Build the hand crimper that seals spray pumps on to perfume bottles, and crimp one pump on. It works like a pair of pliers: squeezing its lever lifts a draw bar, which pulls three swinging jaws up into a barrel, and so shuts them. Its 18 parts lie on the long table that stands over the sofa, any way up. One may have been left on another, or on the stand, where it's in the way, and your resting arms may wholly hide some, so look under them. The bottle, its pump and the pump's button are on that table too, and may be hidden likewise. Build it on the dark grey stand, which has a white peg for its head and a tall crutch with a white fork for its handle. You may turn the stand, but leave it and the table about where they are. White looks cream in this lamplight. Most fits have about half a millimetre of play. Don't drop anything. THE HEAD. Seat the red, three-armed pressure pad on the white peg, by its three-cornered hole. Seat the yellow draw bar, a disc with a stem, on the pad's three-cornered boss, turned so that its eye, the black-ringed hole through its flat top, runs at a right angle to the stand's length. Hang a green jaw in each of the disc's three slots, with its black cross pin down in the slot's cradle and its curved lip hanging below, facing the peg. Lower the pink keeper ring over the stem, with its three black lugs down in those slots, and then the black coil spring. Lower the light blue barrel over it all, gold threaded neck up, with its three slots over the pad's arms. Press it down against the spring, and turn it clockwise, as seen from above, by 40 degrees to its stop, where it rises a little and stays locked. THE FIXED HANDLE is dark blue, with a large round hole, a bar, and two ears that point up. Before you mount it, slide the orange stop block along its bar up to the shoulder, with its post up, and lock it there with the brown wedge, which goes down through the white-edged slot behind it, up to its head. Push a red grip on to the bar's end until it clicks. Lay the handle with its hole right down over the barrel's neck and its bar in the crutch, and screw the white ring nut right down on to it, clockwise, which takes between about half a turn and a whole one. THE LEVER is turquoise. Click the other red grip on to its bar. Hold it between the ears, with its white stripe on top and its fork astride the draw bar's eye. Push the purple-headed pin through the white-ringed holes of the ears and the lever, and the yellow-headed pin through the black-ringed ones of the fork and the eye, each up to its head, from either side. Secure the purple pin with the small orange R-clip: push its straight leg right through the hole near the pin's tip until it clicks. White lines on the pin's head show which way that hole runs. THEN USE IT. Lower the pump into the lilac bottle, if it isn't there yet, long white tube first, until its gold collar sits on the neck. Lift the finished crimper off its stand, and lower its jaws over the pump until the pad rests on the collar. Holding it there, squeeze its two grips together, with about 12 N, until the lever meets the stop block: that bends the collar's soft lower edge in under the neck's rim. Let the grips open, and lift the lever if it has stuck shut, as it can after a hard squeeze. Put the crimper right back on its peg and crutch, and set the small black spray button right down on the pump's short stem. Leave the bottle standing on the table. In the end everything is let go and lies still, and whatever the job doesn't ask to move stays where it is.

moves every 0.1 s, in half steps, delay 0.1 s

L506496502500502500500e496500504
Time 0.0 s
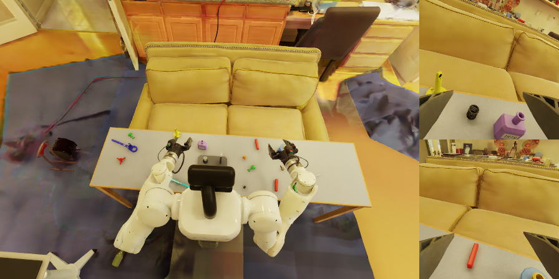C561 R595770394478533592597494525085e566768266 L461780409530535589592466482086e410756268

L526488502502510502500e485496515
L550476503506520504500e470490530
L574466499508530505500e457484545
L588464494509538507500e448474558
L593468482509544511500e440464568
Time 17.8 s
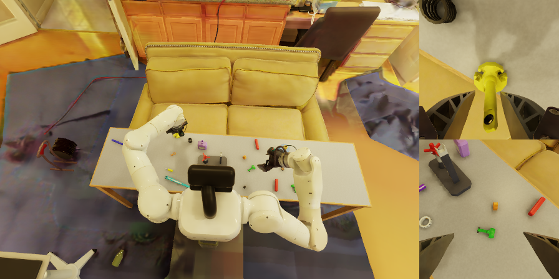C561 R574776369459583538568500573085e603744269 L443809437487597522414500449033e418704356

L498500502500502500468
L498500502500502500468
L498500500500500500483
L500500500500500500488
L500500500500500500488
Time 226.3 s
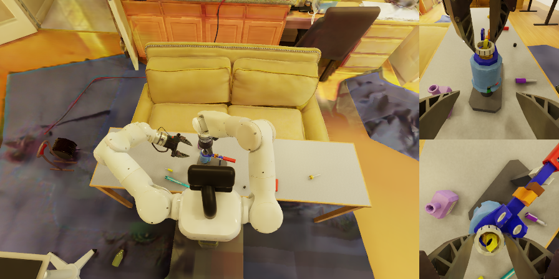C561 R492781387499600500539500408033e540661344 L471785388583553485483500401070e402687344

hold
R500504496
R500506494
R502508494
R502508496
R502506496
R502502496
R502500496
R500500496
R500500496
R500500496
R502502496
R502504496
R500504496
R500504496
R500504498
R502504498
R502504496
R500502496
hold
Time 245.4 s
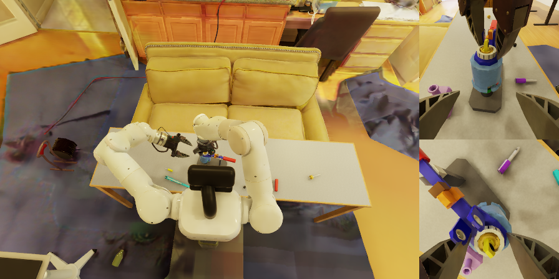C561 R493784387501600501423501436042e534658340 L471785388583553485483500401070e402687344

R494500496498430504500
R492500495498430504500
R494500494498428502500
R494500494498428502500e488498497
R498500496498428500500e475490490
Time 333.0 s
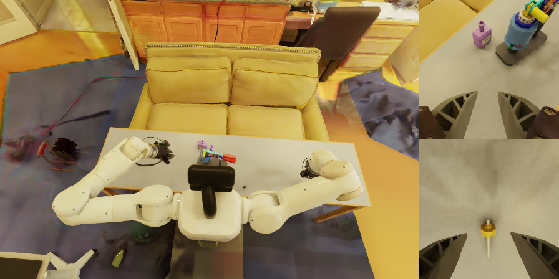C561 R654808356524597509471499596053e611674306 L447777379547583530555499416026e379690288

hold
hold
hold
hold
R504516502498498500489
R508530503498498500489
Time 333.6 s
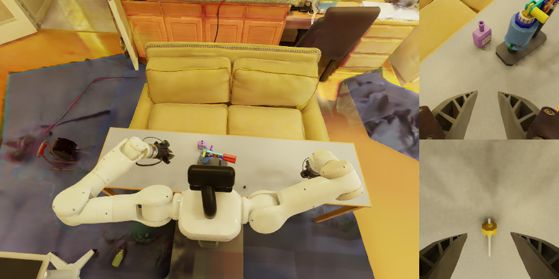C561 R655808356525596508471499596051e611674306 L447777379547583530555499416026e379690288

R506534500500500502493
R504526500
R502520502
R502516504
R502516502
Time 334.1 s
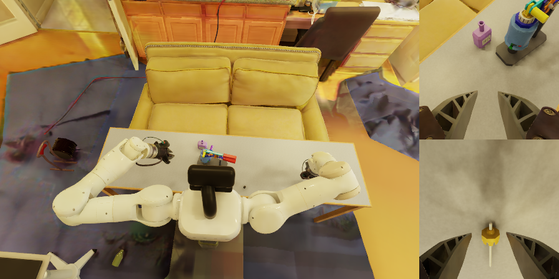C561 R656814356525597508470500596042e613680307 L447777379547583530555499416026e379690288

R502516502
R502516502
R502514502
R500510500
R498504500
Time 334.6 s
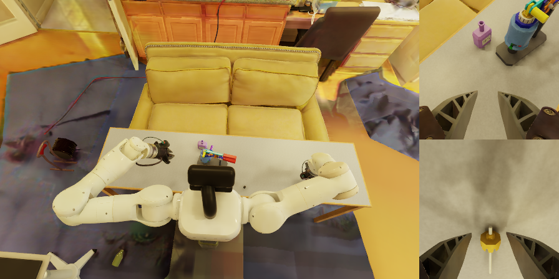C561 R657818357525597508470500596042e613683308 L447777379547583530555499416026e379690288

hold
R498502500500500500460
R498502500500500500460
R498502500500500500473
R498502500500500500477
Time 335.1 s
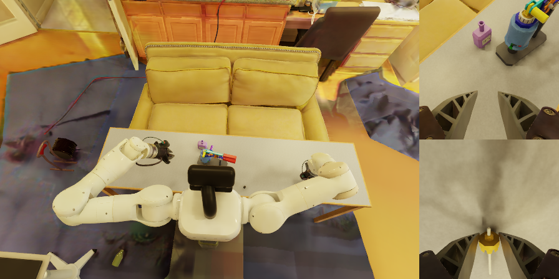C561 R657818357525597508470500596023e613682308 L447777379547583530555499416026e379689288

R498502500500500500477
R498502500500500500477
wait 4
R492472501500500502490 L466500502
R486440503500502504490 L432500507
R451418519505504512490 L393504511
R418412530509506521490 L376504508
R402408533512506525490 L384506510
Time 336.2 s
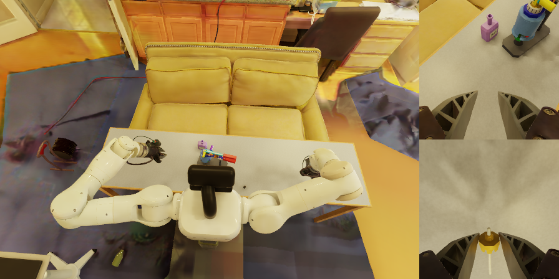C561 R647803360516598511474494596023e610672304 L429776381548583529553499415026e380687286

R402406533512508523490 L402506509
R392414535510508525490 L448504503
R386422538510506529490 L480504501
R379442542510506531490 L502502496
R371460545510508533490 L502502496
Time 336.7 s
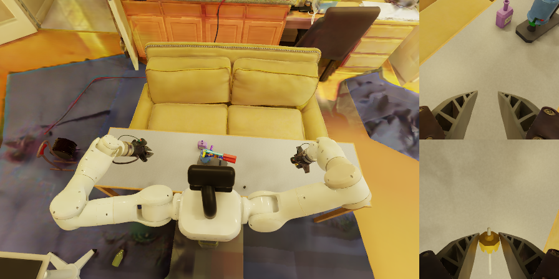C561 R621784369494598519484481597023e606661297 L417776382546583530555500416026e380686285

R365482543508508536490 L502502498
R363494545506508536490 L502502498
R361500543502508536490
R361500543503506538490
R360500541503506538490
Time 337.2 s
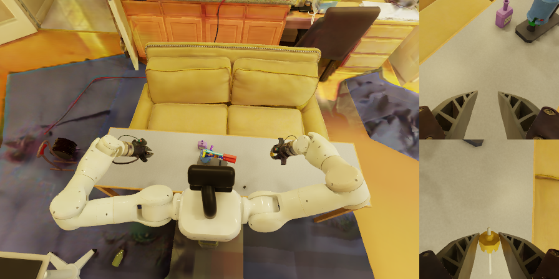C561 R586780381465590527500472596023e608665298 L417776382546583530555500416026e380686285

R361500543501506538490
R361500543499504538490
R365500545499504538490
R365500545497504538490
R363500543494502536490
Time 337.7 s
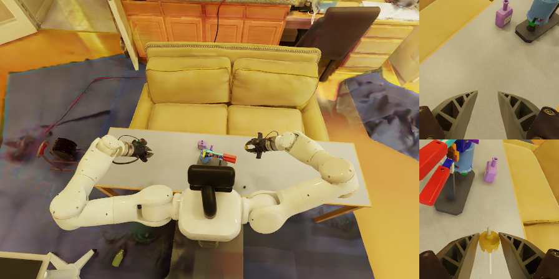C561 R550779393437572529515475596023e610676310 L417776382546583530555499416026e380686285

R363498543494500536490
R365496543492498537490
R367492543490498537490
R367486543490498537490e455558575
R366482541490496535490e451564569
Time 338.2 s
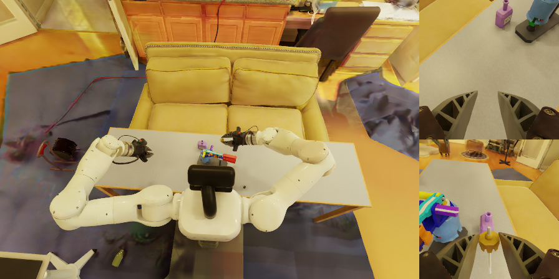C561 R514777404416548525522488597023e600686332 L417776382547583530555499416026e380686285

R367476543490496537490
R394484535492496529490
R422498527493498520490
R461524517499500510490
R488550503
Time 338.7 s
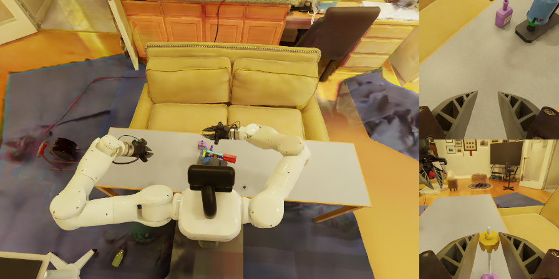C561 R487774413406527520521501598023e588700345 L417776382547583530555499416026e380686285

R502538500
R500514498
hold
hold
R502502502500486504490
R506504502500470506490
